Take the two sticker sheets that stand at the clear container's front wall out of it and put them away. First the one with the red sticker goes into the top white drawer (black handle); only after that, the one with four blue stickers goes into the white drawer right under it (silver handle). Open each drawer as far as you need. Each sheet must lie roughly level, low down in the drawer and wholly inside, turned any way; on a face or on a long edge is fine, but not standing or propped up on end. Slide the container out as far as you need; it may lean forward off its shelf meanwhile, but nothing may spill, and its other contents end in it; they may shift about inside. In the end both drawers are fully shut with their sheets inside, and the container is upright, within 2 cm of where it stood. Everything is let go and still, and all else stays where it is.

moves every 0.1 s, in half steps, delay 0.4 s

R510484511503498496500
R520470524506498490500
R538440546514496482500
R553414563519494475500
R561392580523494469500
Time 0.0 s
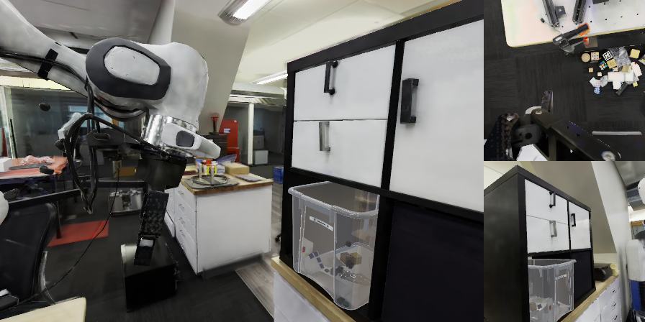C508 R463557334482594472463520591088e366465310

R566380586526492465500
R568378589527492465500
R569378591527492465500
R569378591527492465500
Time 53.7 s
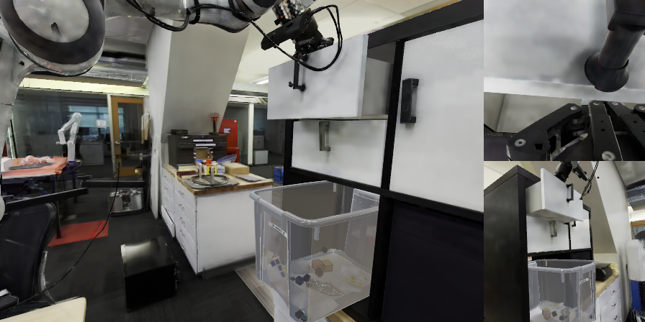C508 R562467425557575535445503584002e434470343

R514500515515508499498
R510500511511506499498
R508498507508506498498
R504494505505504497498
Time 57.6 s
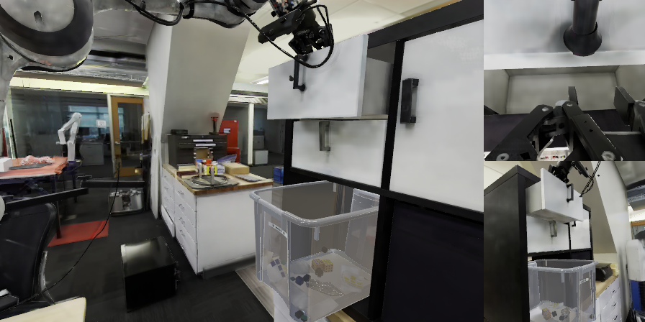C508 R560458425561569539451494587043e430468340

R389508482496500500500
R389516482
R405544484496502497500
R421568485
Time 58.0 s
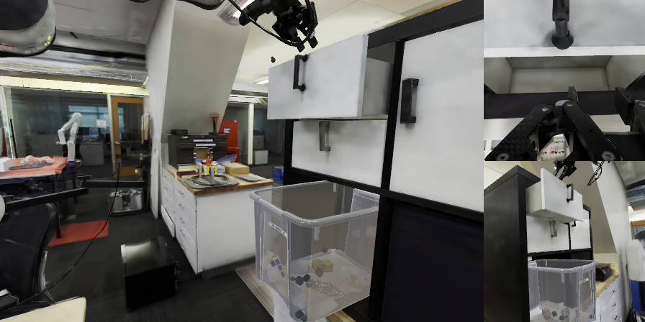C508 R547449421562568539450496587043e419463336

R436588487498504496500
R455572490
R469576495
R478578500497504495500
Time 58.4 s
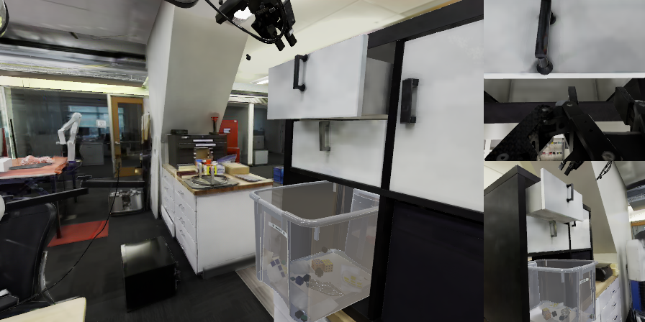C508 R533450419563568538450498587043e406459330

R486558502497504495500
R508540512
R527518520
R537502522
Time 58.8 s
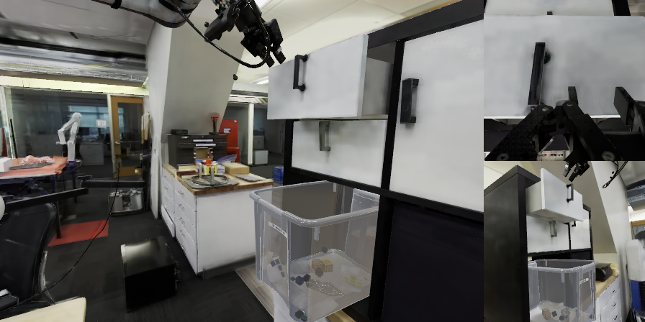C508 R527462418563568537451498587043e396458326

R543496526
R544492527
R545486529
R545484529
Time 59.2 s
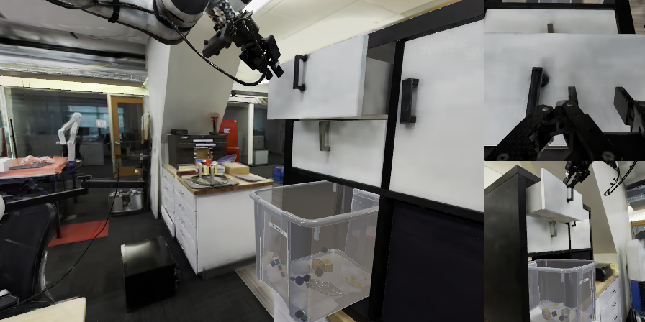C508 R527470419564568536452500588043e394458325

R546482531
R548484530
R548484530
R551484531
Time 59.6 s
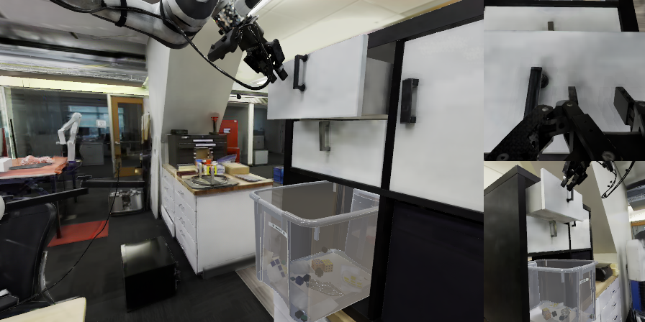C508 R530471420565568535452500588043e397458327

R554484534
R563484538
R572484543
R587484551
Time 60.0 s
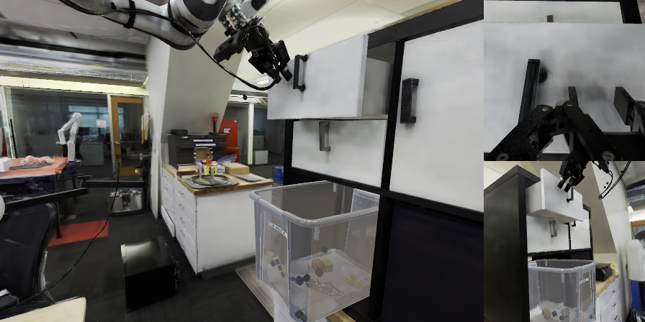C508 R534471422565567535452500588043e401458328

R599484557
R602484560
R601484558
R590486552
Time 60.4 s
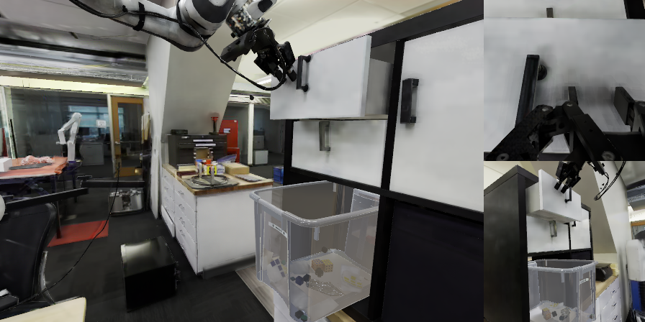C508 R538471424565567535452500588043e406459331

R577486545
R568486540
R559486536
R557486535
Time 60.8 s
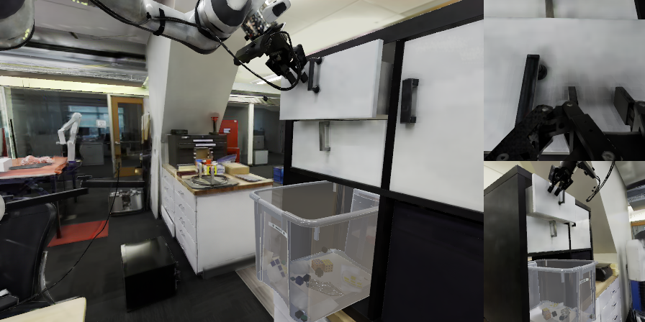C508 R547471429565567535452500588043e415461335

R556486533
R548486530
R547486528
R544486527
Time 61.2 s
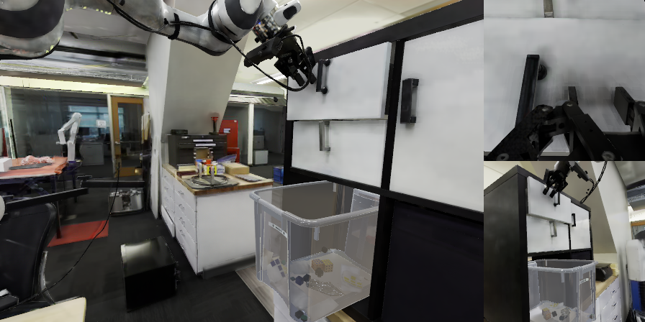C508 R554471433565567535452500588043e423464339

R544486527
R538486524
R538486524
R540486523
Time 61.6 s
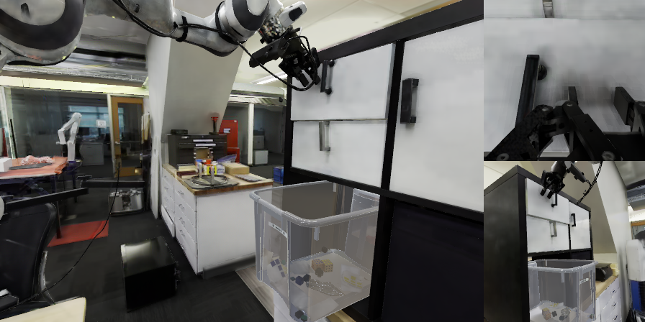C508 R557471435565568535452500588043e427466341

R541486525
R537486522
R535486523
R535486523
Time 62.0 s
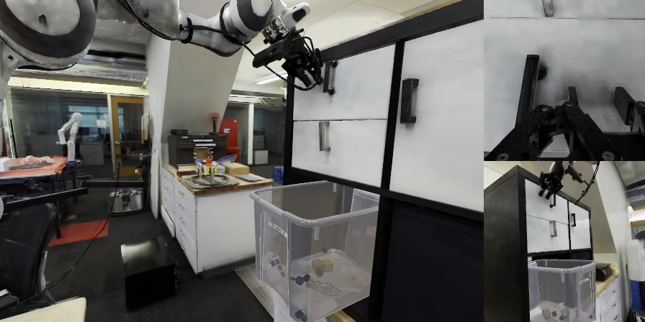C508 R560471436564568535452500588043e430468343

R535486523504500494500
R535486523504500494500
R535486523504500494500
R535486523504500494500
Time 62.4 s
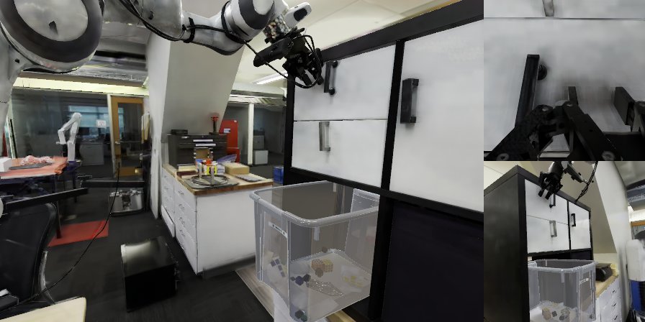C508 R560471436564569534453500588043e431469343

R535486523504500494500
R517492512499496494500
R498500501496492491500
R472510489491486491500
R448520474484482490500
R427528464481480493500
R419544457476476496480
R418558455474474497480
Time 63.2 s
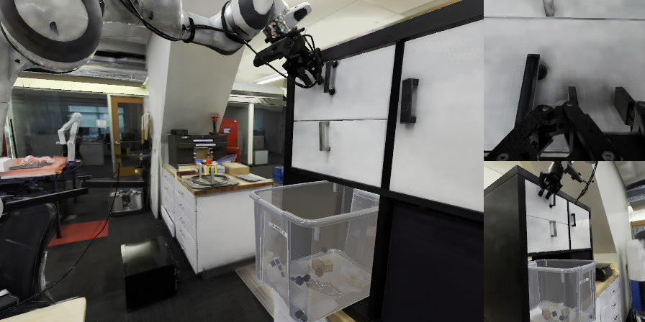C508 R560471436564569534452501588043e430468343

R425566456472474498483
R446582466470472499493
R464590475469470500500
R479586484470472499500
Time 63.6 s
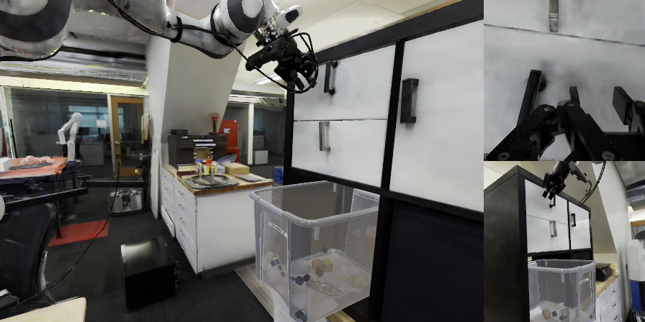C508 R552475433563569534445510583036e422464339

R490588489471472501500
R497588493471470501500
R499578494473472500500
R504580498473472500500
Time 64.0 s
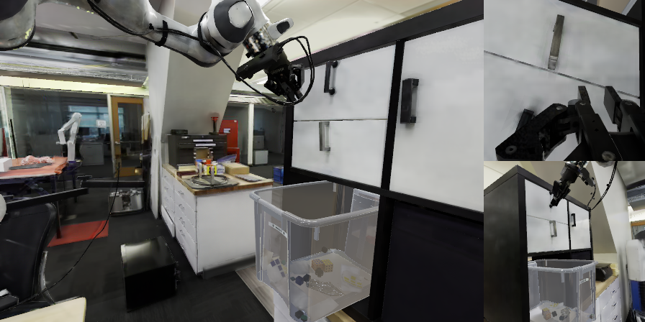C508 R545487428559574531435522573023e415461335

R507584501470470499500
R511578504472472498500
R513582505470472499500
R513584505468470498500
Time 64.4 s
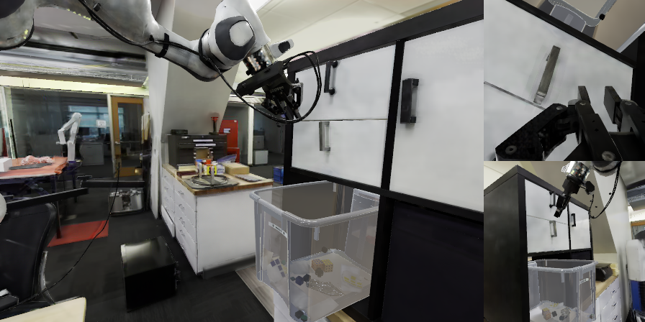C508 R543501426555579527427530561023e414461335

R512578507470472499500
R513582509470470499500
R513584509470470499500
R513580509470472499500
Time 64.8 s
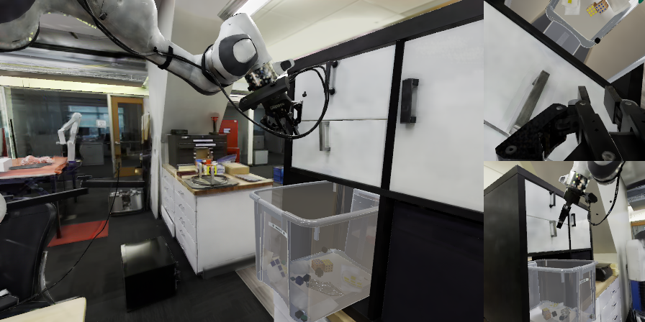C508 R542514424551583522420537547023e416462335

R514582511470470499500
R515586513470470499500
R515584513472470498500
R519588515474470497500
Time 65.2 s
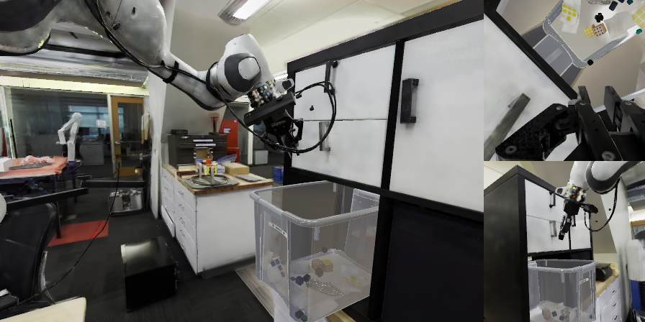C508 R543527422548587515415542531023e420463337

R521590516474470497500
R522594518474470497500
R522570518480476496500
R525570519482478495500
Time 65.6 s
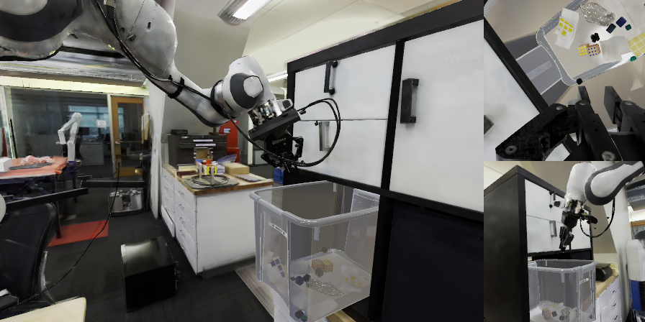C508 R543540422546589508412544515023e424465339

R527572520481476493500
R529582519479474493500
R527568518484478494500
R527572520482478495500
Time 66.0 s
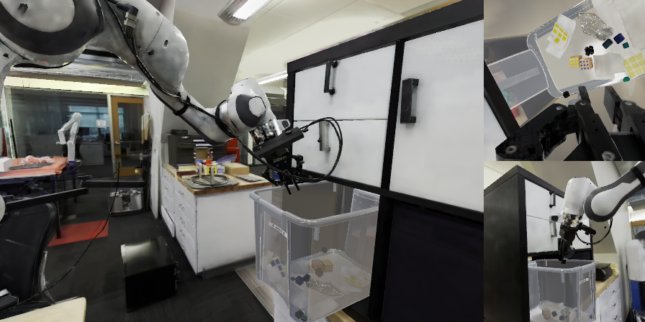C508 R544554422545589503411545499023e429468342

R531576518482478495500
R534584519480476494500
R532568520485480496500
R533570517484486503500
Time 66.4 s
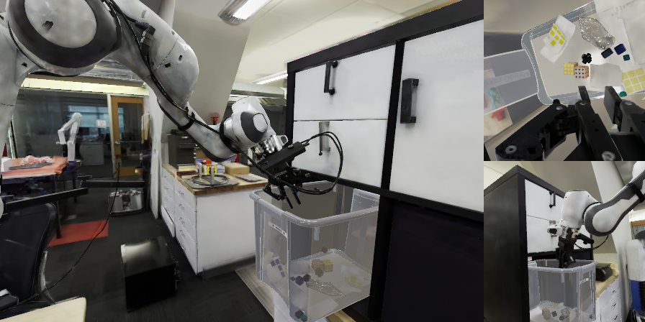C508 R545565422547588499412546487023e434471345

R537574511483492511500
R538564510483494511500
R537564502483502519500
R532562498484508528500
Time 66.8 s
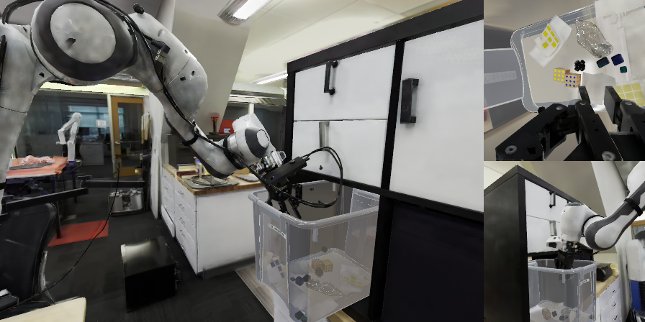C508 R546577422547588496414545476023e439475347

R530560497485514534500
R528560498486516536500
R527562500487516537500
R526564499488516539500
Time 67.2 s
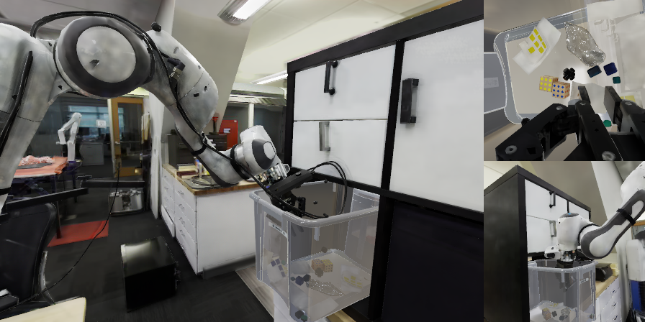C508 R548587419541591490411537473023e444480350

R513556505492516539500
R503548510494518538500
R482530518497516535500
R465516524500516531500
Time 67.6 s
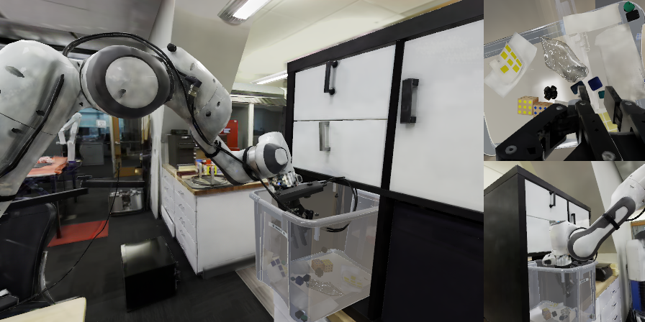C508 R549595415524595479404520479023e451488354

R472506525502510523500
R468498522502510519500
R468496517502510519500
R468496516502510517500
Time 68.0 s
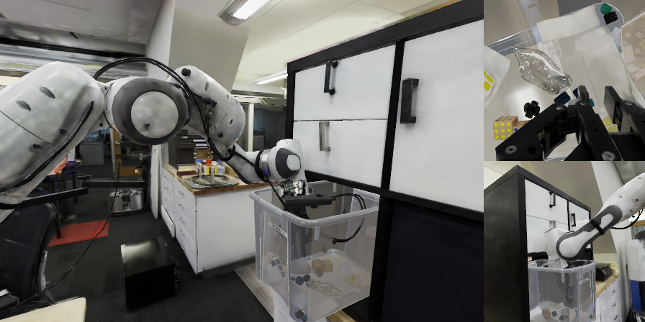C508 R547601413506596474401503489023e457496356

R472498516501510515500
R476498514500510513500
R478498515500510513500
R480498514502510513500
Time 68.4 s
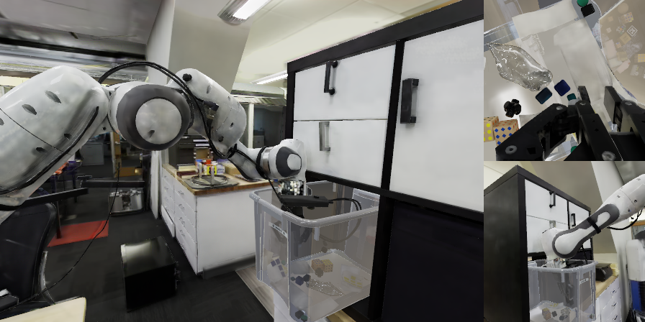C508 R541601415497597474400495493023e457498357

R481498516502510513500
R480498514501510511500
R485498514501508511500
R491498513502508508500
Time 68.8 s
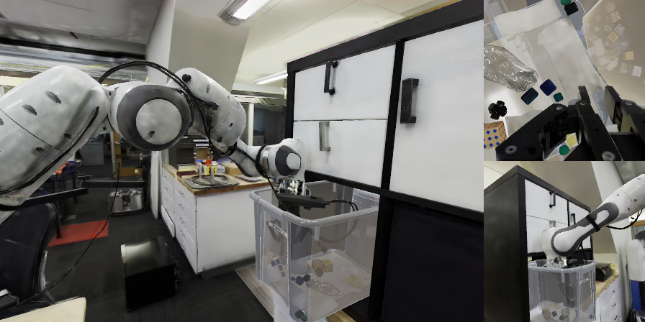C508 R537601415491596474401490496023e457498357

R495498513501506506500
R499498512501506506500
R499498512500504504500
R500500513500504504500
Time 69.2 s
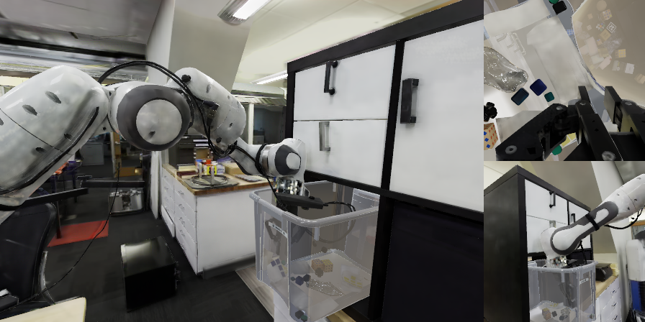C508 R535600415487596474401487498023e457498357

R502500513
R505500511
R506500508
R504500505
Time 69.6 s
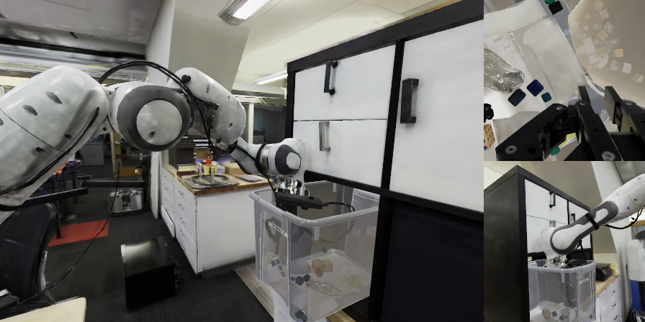C508 R534600415486596474401485499023e457498357

hold
hold
hold
hold
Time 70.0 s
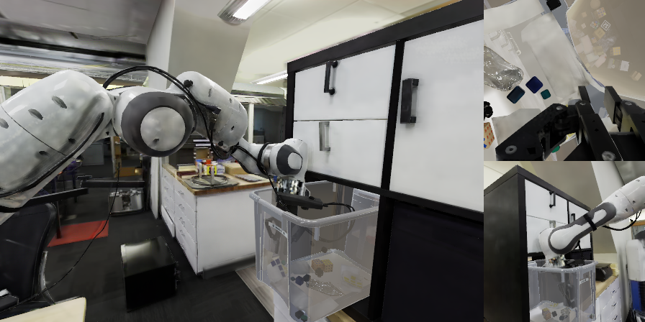C508 R534601417484595475401484501023e458500358

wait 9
R500498496
R500498496
R500498496
R499500494500498500500
R498500492499496503500
R497502490497494504500
R497502488498490505500
R499502489498488505500
R501504488498486505500
R501506488498486505500
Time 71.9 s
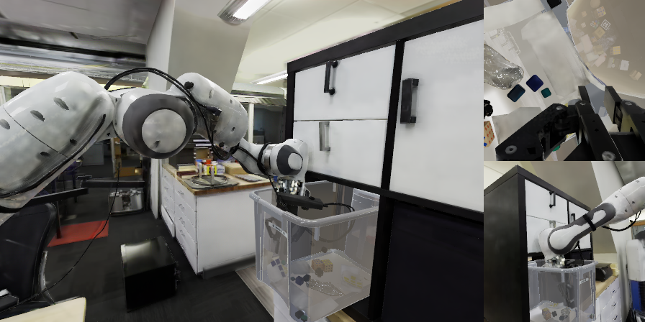C508 R534601417484595474401484501023e458501358

R504508489498484505500
R505514491498486505500
R507520492499488503500
R509526496498490501500
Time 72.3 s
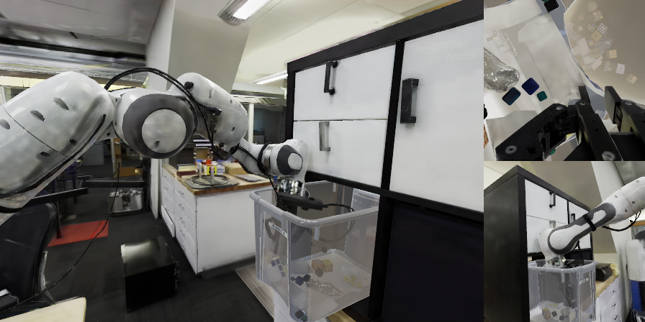C508 R533601416483595473402482499023e458501358

R512530497500492500500
R513528498500492500500
R515530499502492499500
R519530502501492497500
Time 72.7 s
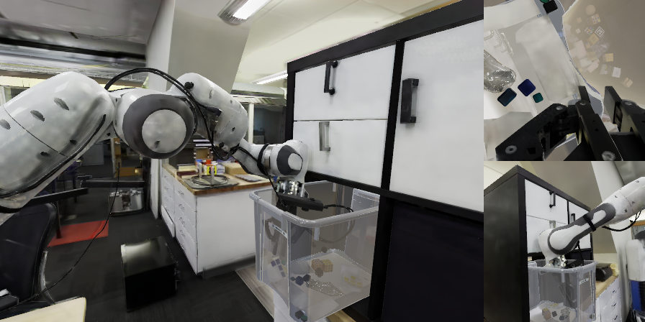C508 R532601415482594472402480496023e459501358

R519528502501492497500
R520524504503492496500
R520520504503492496500
R520516506503492496500
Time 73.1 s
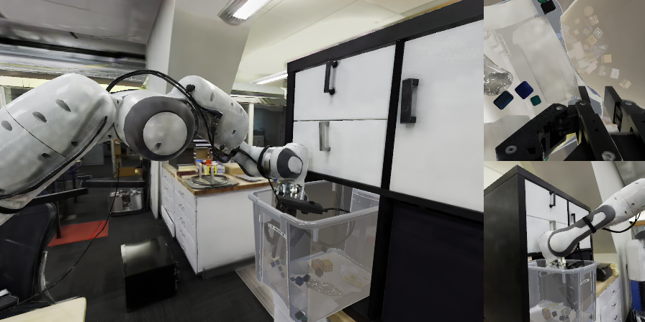C508 R531603415480594471402479496023e459502358

R520516504503492496500
R520516504503492496500
R517514503501494497500
R512510503
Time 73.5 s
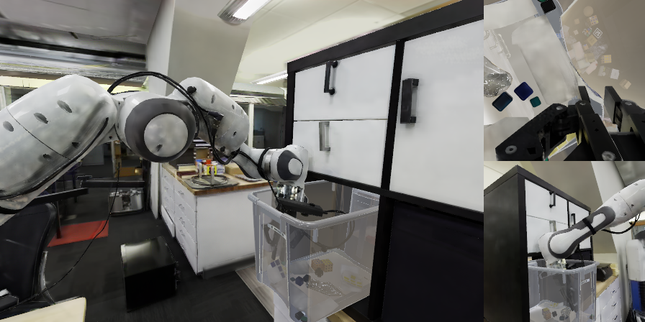C508 R531604414480594471402478496023e459502358

R508506503
R506500504
R504498505
R504498503
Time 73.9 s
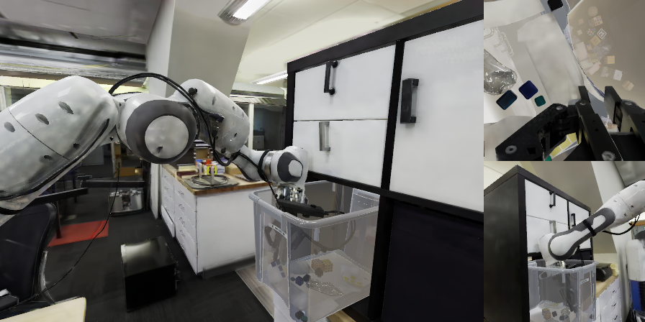C508 R533606414482594471402480493023e460503359

hold
hold
hold
hold
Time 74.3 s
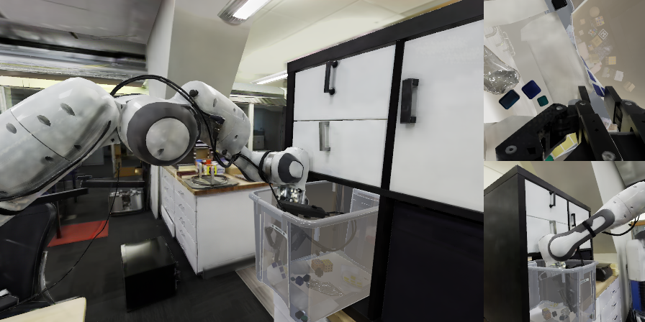C508 R534606415483594471402480493023e460504359

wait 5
R500500500503498501494
R501500502505496502494
R503502505508494503494
R506504508512492503500
R507504510512492503500
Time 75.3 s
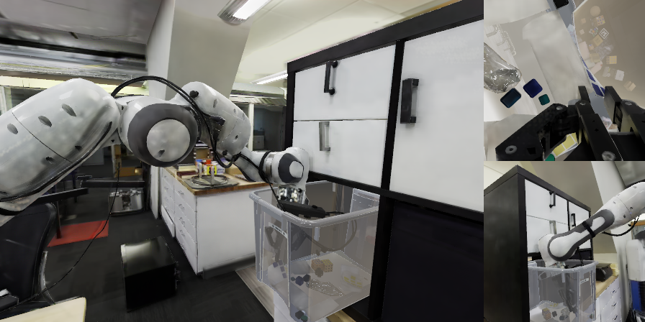C508 R534607415483594472402480492023e460504359

R507504510514494502500
R503504510512498503483
R499504512512500503483
R494506512510500502485
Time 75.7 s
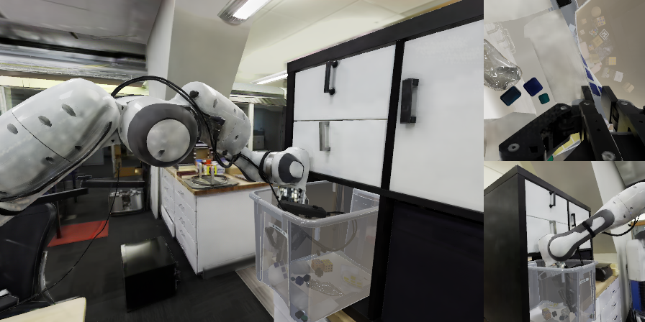C508 R535607415483594472403480489017e460504359

R494506512510500502495
R493506508508500503500
R493504503505500502500
R494502501
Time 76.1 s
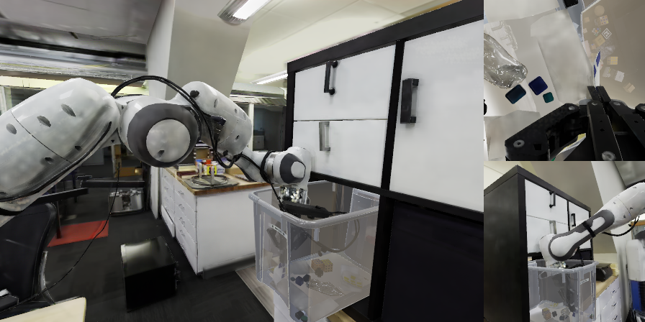C508 R536607415484595474403480487003e460504358

R495500498
R495496498
R497494499
R497492499
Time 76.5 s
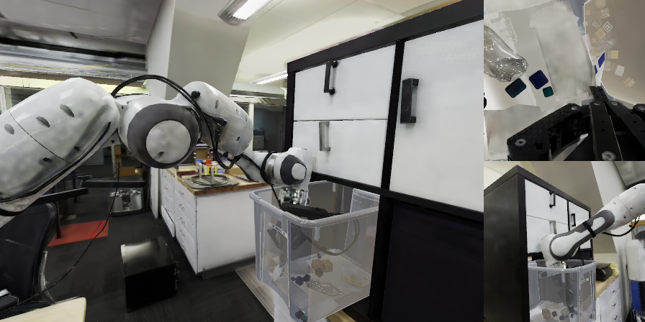C508 R536607416483596477403480486001e461504357

R499492498
R499494498
R499496498
hold
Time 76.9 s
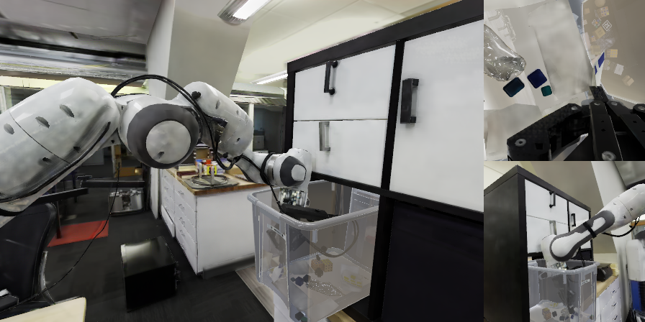C508 R535608417483596478403479486001e461504357

hold
hold
hold
hold
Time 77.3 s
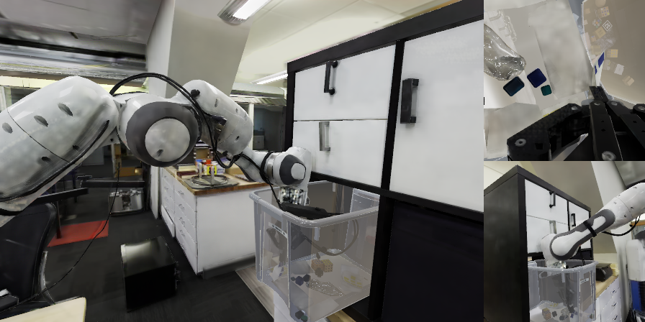C508 R535607417483596478403480485001e461503357

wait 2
R510496502505498496499
R516494506509496491499
R524488508515490486499
R527484509521486483499
R528480507524484482499
R526478508524484482499
R522476509524484482499
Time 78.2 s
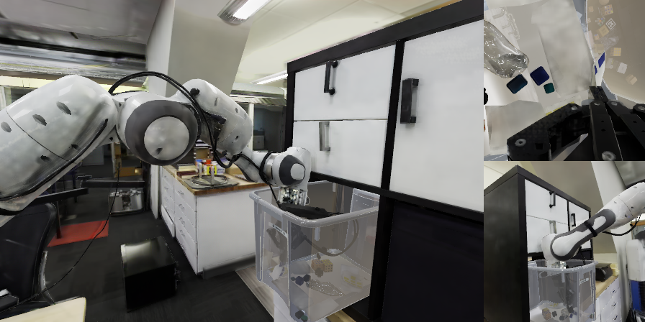C508 R536607418486597480403482484001e460502356

R521476512526482481499
R514454515522480481499
R506434517518478478499
R494398520511474477499
